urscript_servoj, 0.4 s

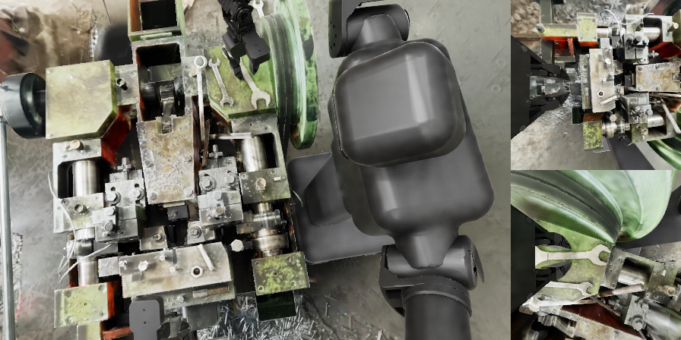R joints -5 -129 35 -135 -24 -4 42, 237 -351 26, -7 19 -98, 94 34 0, 30. L joints 34 135 27 -95 51 13 -65, 482 290 141, -2 -21 -98, -100 8 0, 26. Camera 290 164 913, -4 -24 -97, -99 15 0
servoj([-0.0908, -2.2522, 0.6063, -2.3591, -0.4219, -0.0744, 0.7251]) # right
rq_move(174) # right
servoj([0.5987, 2.3520, 0.4717, -1.6583, 0.8970, 0.2303, -1.1289]) # left
rq_move(185) # left

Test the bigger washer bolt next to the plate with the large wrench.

servoj([-0.2785, -2.4224, 0.6198, -2.3565, -0.5745, -0.2375, 0.8610]) # right
rq_move(172) # right
